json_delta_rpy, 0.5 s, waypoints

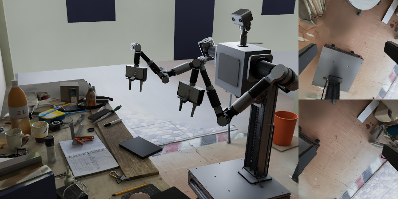R 642 -401 147, 9 6 -99, 62 -78 1, 82. L 501 130 158, 15 -6 -99, 40 -91 12, 82. Base. Camera 1265 1649 849, -31 -89 -34, -94 33 0

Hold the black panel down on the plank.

{"right": {"position": {"x": 0.1, "y": -0.2, "z": 0.2}, "rotation": {"roll": 0.0, "pitch": 0.0, "yaw": -0.1}, "grip": 0.99}, "left": {"position": {"x": -0.1, "y": -0.1, "z": 0.0}}, "base": {"forward": 22.5, "left": 10.1, "turn_left": 0.0}}
